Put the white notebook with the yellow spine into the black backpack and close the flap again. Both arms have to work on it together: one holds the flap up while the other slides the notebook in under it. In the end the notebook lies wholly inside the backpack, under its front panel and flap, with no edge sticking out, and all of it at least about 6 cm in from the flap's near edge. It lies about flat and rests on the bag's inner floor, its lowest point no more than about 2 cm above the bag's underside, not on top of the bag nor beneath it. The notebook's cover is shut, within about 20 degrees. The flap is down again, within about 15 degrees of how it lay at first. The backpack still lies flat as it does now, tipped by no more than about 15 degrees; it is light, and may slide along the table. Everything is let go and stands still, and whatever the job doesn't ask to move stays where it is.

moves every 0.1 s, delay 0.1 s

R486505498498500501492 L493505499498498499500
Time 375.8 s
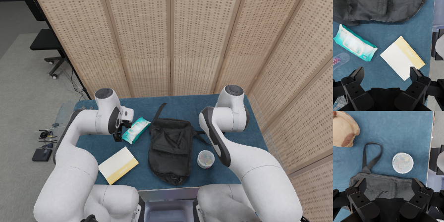C556 R557714358500600502500502400085e555632237 L432716358498600500497500400085e430632239

R472511496497500502492 L486510498496495498500
R459516494495501503494 L479514497494493497500
R464516494495501502500 L481514497494494498500
R462519494494502502493 L480515496494493498491
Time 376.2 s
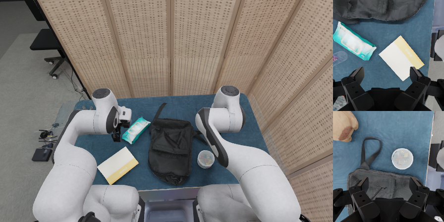C556 R550715357499600501502501400077e556632238 L429718357500600498501498400085e430632240

R460520494493502503493 L479516496493493498491
R455522493493502503495 L477517495492493498493
R465519495494502503500 L481514496493494498500
R463519495494502502492 L480514496493494498500
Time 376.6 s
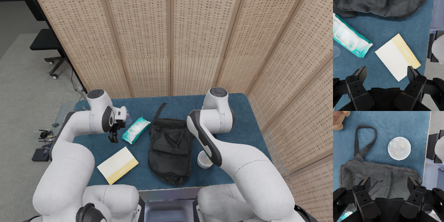C556 R539720355497600496502496400070e556631241 L424722356503600493507493401076e430630244

R461520495494503503492 L478514497493494498500
R455521495494503503494 L475515497492493497500
R464518498495502502500 L480511497493494498500
R463518499495502502492 L479512497493494498491
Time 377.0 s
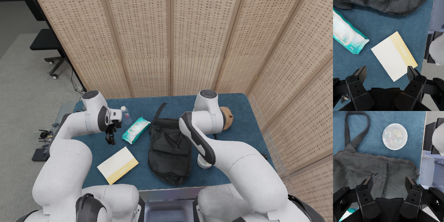C556 R529724352494599490501490401062e556629245 L419726355506599489514488402076e430628248

R460519499495503503492 L478513497493495498491
R454520499494503504493 L476514496492494497494
R462517500495502503500 L480512497493495498500
R461517501495502502493 L479512496493495497496
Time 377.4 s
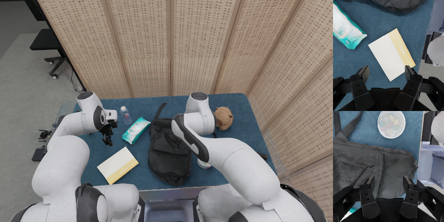C556 R518729350492599485501486401054e556628250 L414730355510598485520483404067e429627253

R459518501495503503492 L478513496492495497500
R453520500494503503493 L475514496491494497500
R462517500495502502500 L480511496493496497500
R460518500495502502492 L479512496492496497500
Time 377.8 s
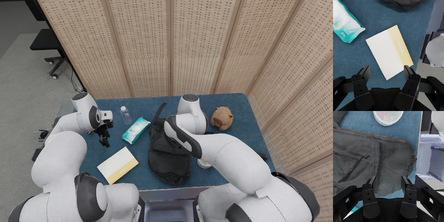C556 R508733348490598481501481402046e554626256 L408734354513597480526477406063e428625259

R457518500494503503492 L479513496492495496500
R452520499494503503494 L476514496492494496500
R461517500495502502500 L481511496493495496500
R460519499494502502492 L481512496493495496491
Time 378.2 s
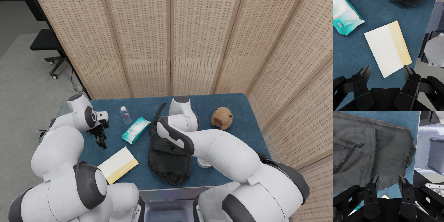C556 R497737346488596477501477403038e552625263 L402738353516596476531472409063e427624265

R457519499494503503492 L481513496492495495491
R452521498493503503493 L479514496492494495494
R460518499495503503500 L483511497493495495500
R459519499494502503493 L483512498493494495496
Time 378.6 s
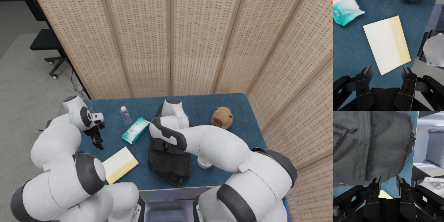C556 R487741345485595472501472404030e550624271 L397741351520594472536466413054e425624272

R456519499494503503492 L483513498493494494500
R451521498494503503493 L480514498492493494500
R459518499495503502500 L484511498493495495500
R458519498494502502492 L484512498493494495500
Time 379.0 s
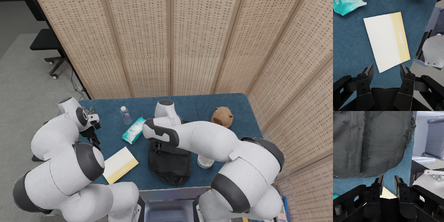C556 R476745343483593468502468405022e546625279 L391745350524592468541461417050e423624279

R456520498494502503492 L484513498493494494500
R451522498493503503494 L482515497493493494500
R459519499494503502500 L485512498494494494500
R458520497494503502492 L485513498494494494491
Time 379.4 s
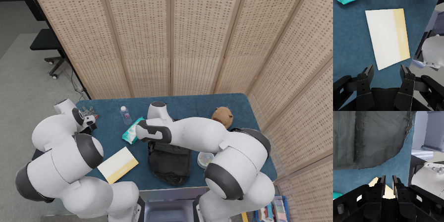C556 R465749341481591464502464407014e542626287 L386749349528589465545456422050e421625286

R455520496494503503492 L486514498493494494491
R451521494494503503494 L485516497493493494493
R448523491494503503494 L486519496492493494500
R447525489494503503494 L487521496492492494500
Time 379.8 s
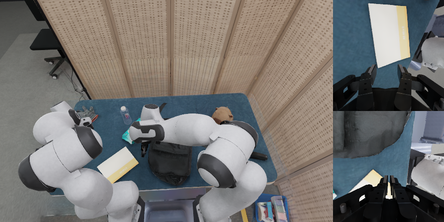C556 R455753339479589460503459409005e537629295 L382753348533587463549450428041e418627293

R450524489494503503500 L489521496493492494500
R450525487494503502500 L491521496493492494495
R451524486495503502500 L492522495493492493495
R453523486495503502500 L494520495493493494500
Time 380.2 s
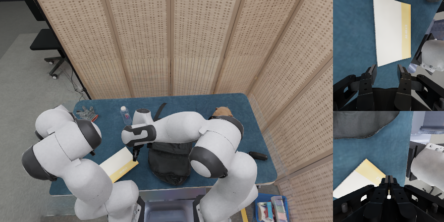C556 R442759334477587456503456410002e532633303 L379759347539583460552445435038e415630301

R454523483495503502499 L495521495493493494500
R454524481496503502499 L496522495493493494500
R458522482496503502499 L497521495494493494500
R457522479496503501499 L500523494494492494500
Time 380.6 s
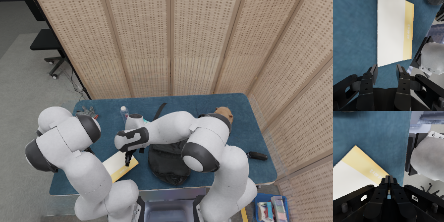C556 R431764328476585454504453412002e526638308 L378765345544579458554439442036e412633308

R457523477497503501499 L504524493493492494500
R460521479497503501499 L506523493494493495500
R459522478497503501499 L509524493494492495500
R460522478497503501499 L509524494494492495500
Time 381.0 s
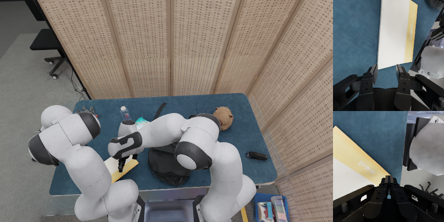C556 R421769321475584452504451413002e520642311 L379772342550575457555434449036e409637314

R462521480497503501499 L509523495494492496500
R471517486498503501499 L506517497495494497500
R474516488498502501499 L503511500497496498500
R477514491498502501499 L501506502498497499500
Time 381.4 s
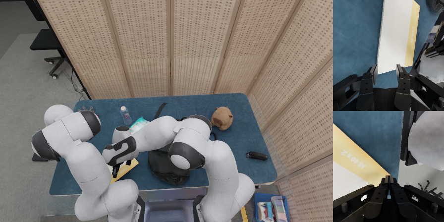C556 R413774315475583451504450413002e514647313 L381778340554571456556430455036e407640319

R478513491498503500499 L501502504499497499500
R479512491498503500499 L501501504500497499500
R481511492 L502501503500497499500
R483511493 L502501502
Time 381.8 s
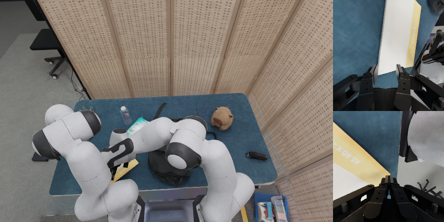C556 R409776312474582450504449414002e511650314 L381778341555571456556430456036e407641320

R485510494 L502501500
R486510494
R486510494
R488509495
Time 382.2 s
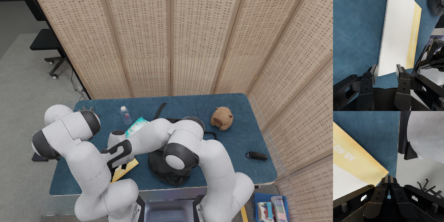C556 R406777310474582449504448414002e509651314 L381779341556571457556430457036e406641320

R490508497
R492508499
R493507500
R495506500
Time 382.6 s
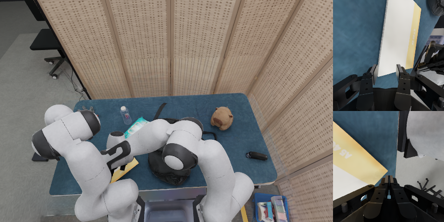C556 R404778309473582449503448415002e508652314 L382779341556571457556429457036e406641320

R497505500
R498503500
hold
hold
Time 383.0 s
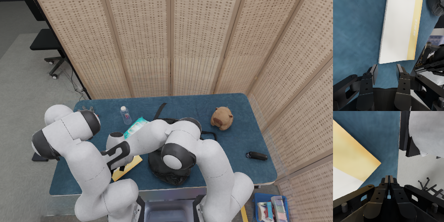C556 R403779309473582450502448415002e507654315 L382779341556571457556429457036e406641320

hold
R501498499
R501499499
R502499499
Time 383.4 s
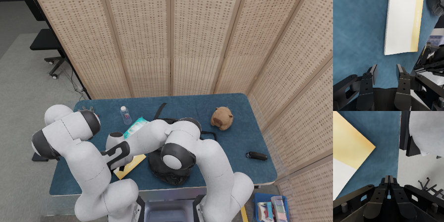C556 R403779309473582450502448415002e507654315 L382779341556571457556429457036e406641320

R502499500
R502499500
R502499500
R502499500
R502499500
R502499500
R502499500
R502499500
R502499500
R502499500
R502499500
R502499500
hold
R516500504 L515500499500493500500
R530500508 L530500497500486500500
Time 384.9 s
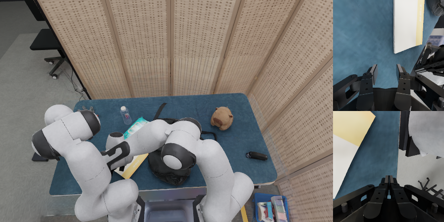C556 R403779309473582450502448414002e508653315 L382779341556571457556429457036e406641320

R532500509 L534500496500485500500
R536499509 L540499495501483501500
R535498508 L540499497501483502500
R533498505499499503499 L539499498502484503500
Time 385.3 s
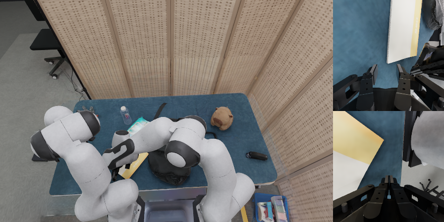C556 R413780313475583450500448414002e512650316 L391779340564568465560427468036e407640318

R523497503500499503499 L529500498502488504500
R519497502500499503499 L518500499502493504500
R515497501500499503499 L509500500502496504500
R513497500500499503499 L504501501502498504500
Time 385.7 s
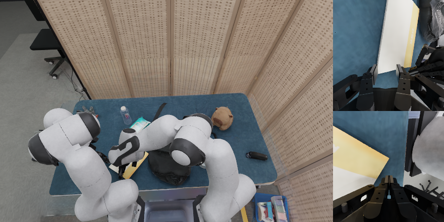C556 R421780315475583450500448414002e516647316 L398778340568568472563427475036e409637314

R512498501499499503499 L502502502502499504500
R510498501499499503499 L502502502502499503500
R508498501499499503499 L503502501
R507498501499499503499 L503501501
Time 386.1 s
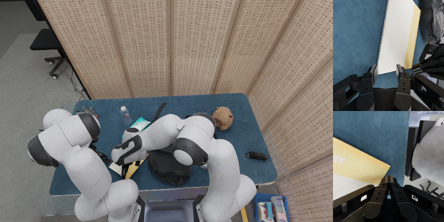C556 R426780316475583450501449414002e518646315 L399779340567570474565428475036e410636313

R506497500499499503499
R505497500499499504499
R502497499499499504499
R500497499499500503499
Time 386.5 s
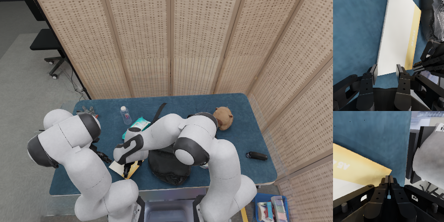C556 R428780317475583450501449414002e519645315 L399779340566571475566429475036e410635312

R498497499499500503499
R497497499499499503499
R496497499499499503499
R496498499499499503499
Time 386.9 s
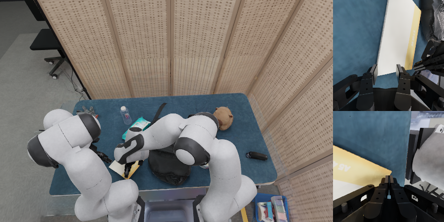C556 R429780317475583450501449414002e520644315 L399779340566571475566429475036e410635312

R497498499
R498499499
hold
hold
